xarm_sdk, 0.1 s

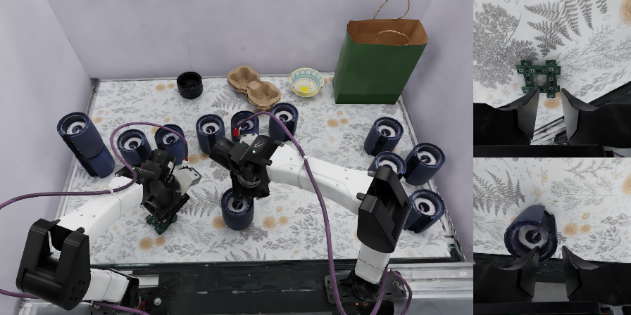R 226 -24 136, 36 2 -93, 6 -100 0, 34. L 220 211 54, 19 -16 -97, -73 -68 -3, 35. Camera -178 11 952, 54 -1 -84, -6 -100 -3
right.set_servo_cartesian([226.0, -24.5, 136.1, -179.9, -21.0, 3.4])
right.set_gripper_position(317)
left.set_servo_cartesian([220.0, 211.0, 53.6, -178.3, -14.3, -47.5])
left.set_gripper_position(318)

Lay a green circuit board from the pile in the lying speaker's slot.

right.set_servo_cartesian([225.8, -25.8, 154.9, -178.0, -21.3, 5.0])
right.set_gripper_position(322)
left.set_servo_cartesian([220.2, 210.9, 53.7, -178.3, -14.4, -47.5])
left.set_gripper_position(321)
